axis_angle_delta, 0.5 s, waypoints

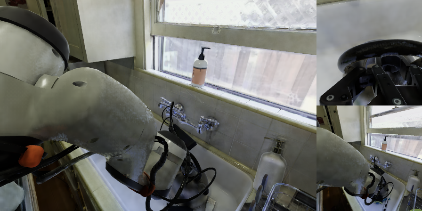R 618 -251 0, 68 -17 -72, -23 -97 2, 32. Camera 172 -539 559, 58 67 -46, 76 -65 2

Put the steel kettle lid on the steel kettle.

position: 0.1 0.1 -0.7; rotation: -0.40 0.20 0.89 0.3; gripper: 0.0
